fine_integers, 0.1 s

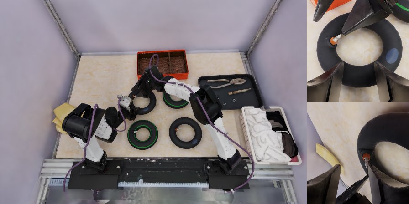R 405 149 81, 34 66 -67, -29 -61 -74, 45. L 323 157 55, 82 -53 -22, -54 -84 0, 51. Camera -160 10 979, 48 4 -88, 1 -100 -4
40462,14910,8118,-22652,5231,-2500,4536,32345,15708,5476,21244,-6273,16925,5056

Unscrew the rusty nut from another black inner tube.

40265,15514,5021,-22883,5502,-2216,4578,30943,16203,2879,22212,-6277,15674,4972
